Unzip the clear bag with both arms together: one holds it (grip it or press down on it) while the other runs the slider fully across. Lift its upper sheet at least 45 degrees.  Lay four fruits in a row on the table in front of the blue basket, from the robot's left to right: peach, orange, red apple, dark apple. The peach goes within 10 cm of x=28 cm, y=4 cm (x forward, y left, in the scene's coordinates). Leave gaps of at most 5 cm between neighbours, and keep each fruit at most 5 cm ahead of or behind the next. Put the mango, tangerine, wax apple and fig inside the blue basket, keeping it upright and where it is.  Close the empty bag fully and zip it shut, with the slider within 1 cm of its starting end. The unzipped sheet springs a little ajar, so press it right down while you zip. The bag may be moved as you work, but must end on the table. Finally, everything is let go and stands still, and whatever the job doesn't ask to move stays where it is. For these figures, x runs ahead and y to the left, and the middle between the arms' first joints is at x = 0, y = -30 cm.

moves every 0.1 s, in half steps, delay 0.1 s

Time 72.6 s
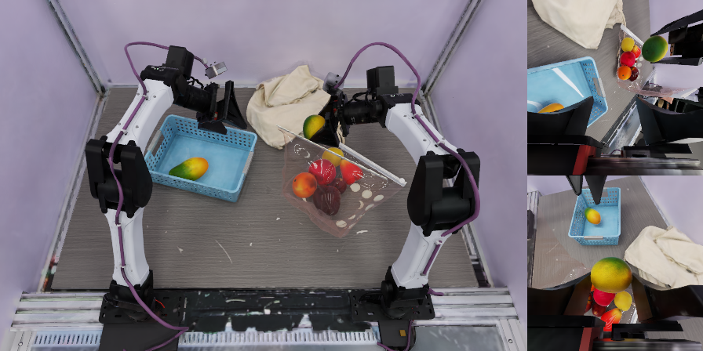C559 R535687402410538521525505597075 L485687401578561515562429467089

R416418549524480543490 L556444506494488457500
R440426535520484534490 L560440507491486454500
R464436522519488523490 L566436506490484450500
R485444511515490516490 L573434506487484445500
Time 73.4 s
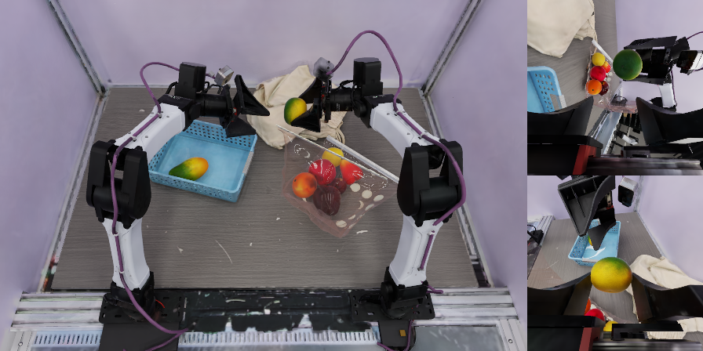C559 R523679410403519516517500599075 L502681403591533524535407494089

R498482500505496503490 L534448504505498472500
R500494498 L532462498504498476500
L526472496503500480500
L523478498502500482500
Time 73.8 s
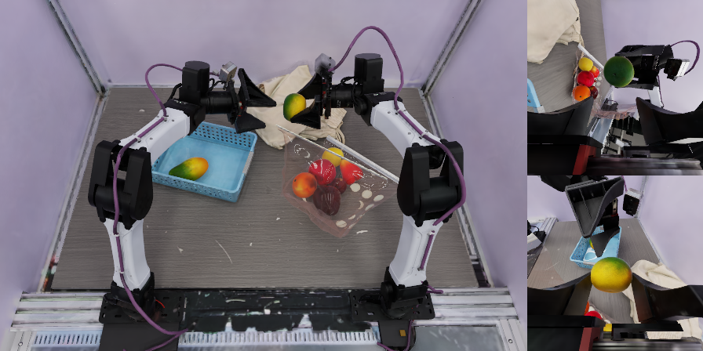C559 R522677410402516514514498599075 L507676404594524526526403496089

L521478499502498484500
L520484501501498486500
L516494500502498490500
L512498501504498493500
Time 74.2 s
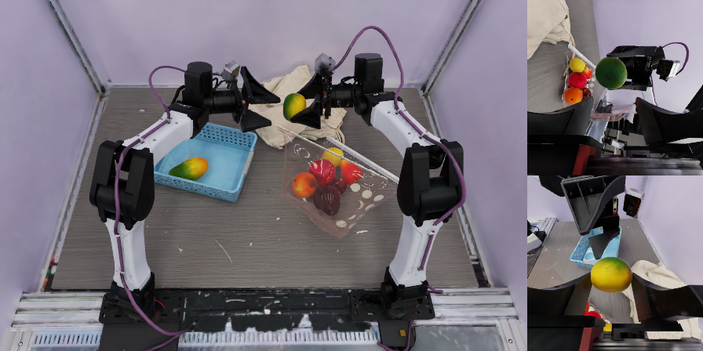C559 R522677410402516514514498599075 L510673404595518526520402497089

L505506503503498495500
L501510502
L501510502
L501512502
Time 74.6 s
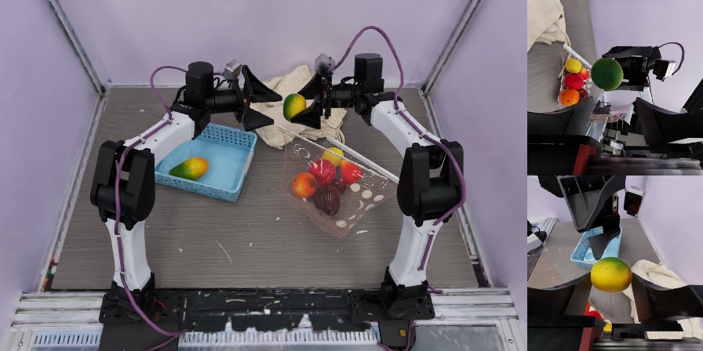C559 R522677409402517514514499599075 L511672404595517526518402497089

L501510502
L501506502
L501504502
L501506502
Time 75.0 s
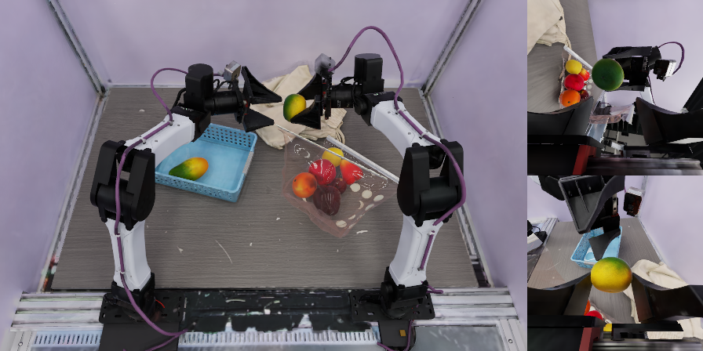C559 R522677409402517514514499599075 L511672404595515527517402495089

L502506500
L502508500
L502508500
L500508500
L500506500
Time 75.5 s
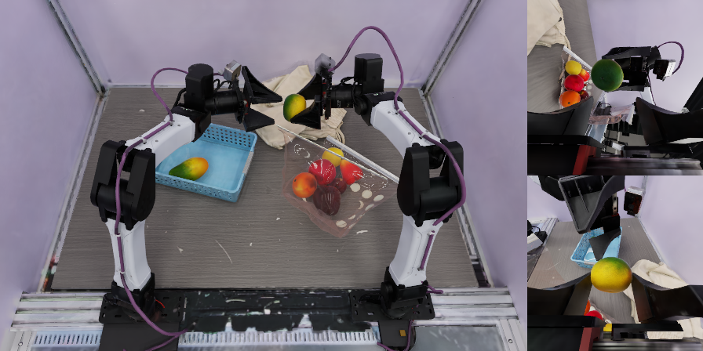C559 R522677409402517514514499599075 L511673404595515527517402495089

hold
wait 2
L517518516
L532532531
L533532533
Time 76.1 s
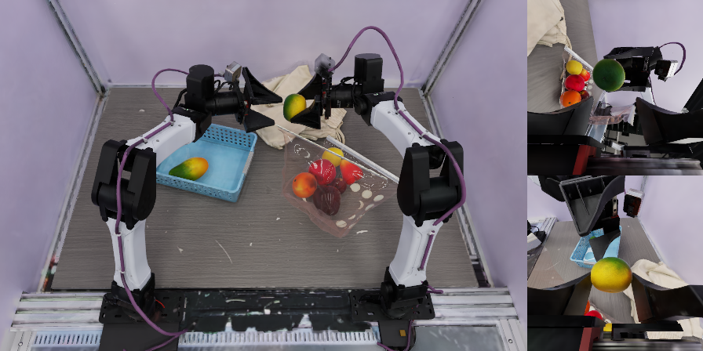C559 R522677410403517515515499599075 L512675405595516527518402497089

L542510531
L539480524509500496500
L538460522514498495500
R495496497 L539464516511498497500
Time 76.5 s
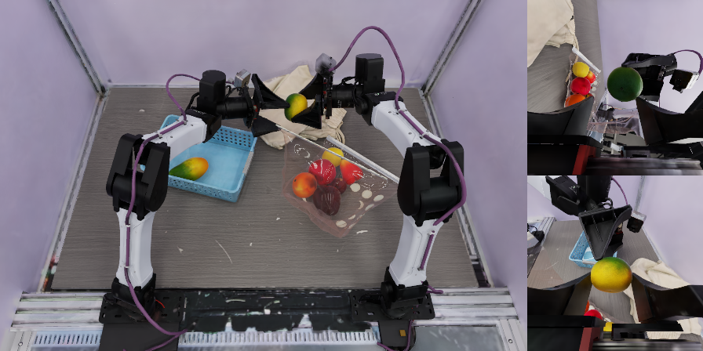C559 R523677410403518516516499599075 L518682409595518526519402499089

R495496495 L536476513509498498500
R495496495 L529482515507498498500
R495496495 L525484516505498497500
R495496497 L521486515
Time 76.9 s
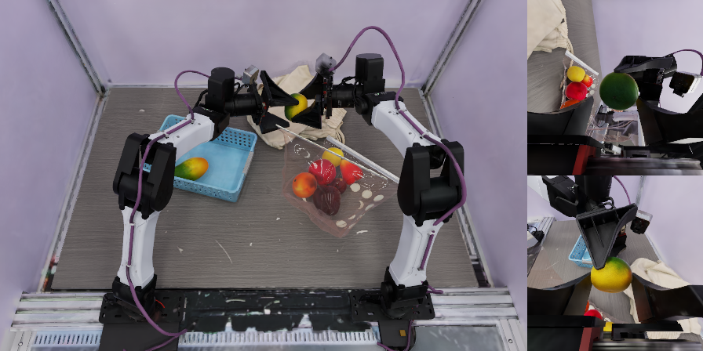C559 R523677410403518516516499599075 L522681409595517526518402497089

R495496497 L521486515
R495496497 L521488515
R495496497 L517488513
R497496497 L512486511
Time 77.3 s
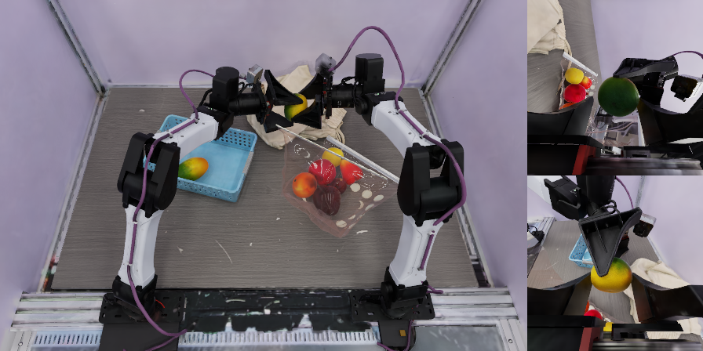C559 R523677410403517516516499599075 L525681410595517525518402497089

R499496498 L508486510
L506486510
L506486510
L504488509
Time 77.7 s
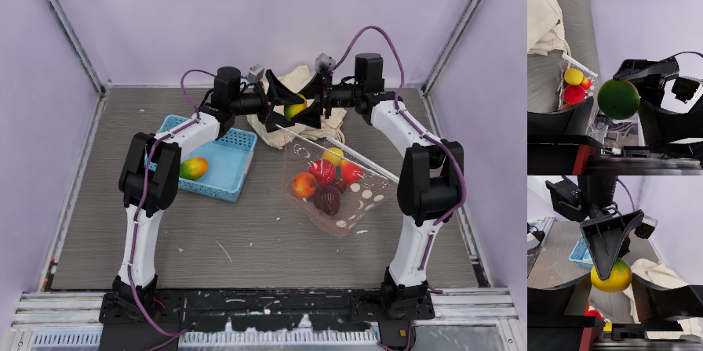C559 R523677410403517515515499599075 L526681410595516526518402497089

L504488509
L501490504
R501504502 L500492502
R503504503 L498494500
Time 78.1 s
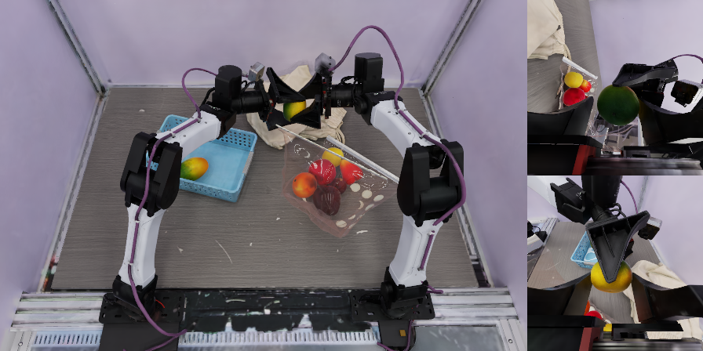C559 R522676409402516514514498599075 L526680412595516528518402496089

R503504505 L499494498
R503504503 L499494498
R503504503 L499494498
R503504503 L499494498
R503504503 L499494498
R503504503 L499494498
R503504503 L499496498
R503504503 L499494498
R503504503 L499496498
R503504503 L499496498502502500462
R501504502 L499494498502502500462
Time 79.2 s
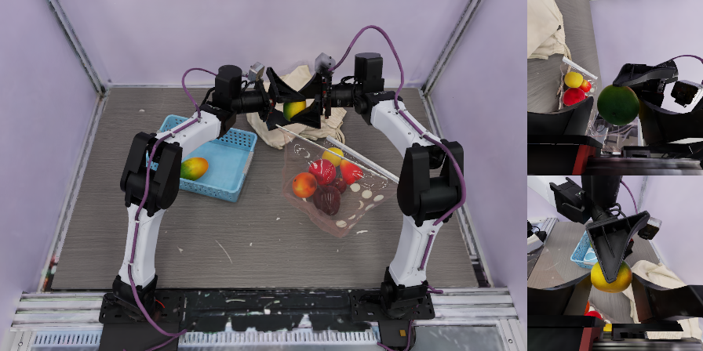C559 R522677410402517514514498599075 L526680412595516528518402496085

L499500498502502500471
L499506498500500502477
L499506498500500502477
L499504498500500502477
L499506498
L499504498
L499504498
L499504498
L499504498
L499504498
L499504498
L498504500
hold
